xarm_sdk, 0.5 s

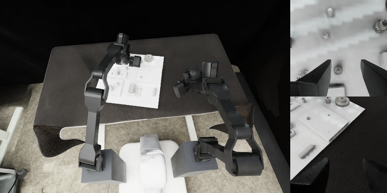R 331 -204 166, 68 34 -65, 45 -89 0, 38. L 563 74 62, 45 -15 -88, -30 -95 1, 35. Camera -116 7 841, 49 -2 -87, -9 -100 -2
right.set_servo_cartesian([330.6, -204.4, 165.6, 179.8, -49.8, 26.8])
right.set_gripper_position(374)
left.set_servo_cartesian([562.8, 74.3, 61.7, 179.6, -28.0, -17.3])
left.set_gripper_position(342)

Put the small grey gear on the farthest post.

right.set_servo_cartesian([330.6, -204.5, 165.6, 179.8, -49.8, 26.7])
right.set_gripper_position(384)
left.set_servo_cartesian([606.0, -9.2, 55.2, 179.5, -48.0, -22.5])
left.set_gripper_position(337)
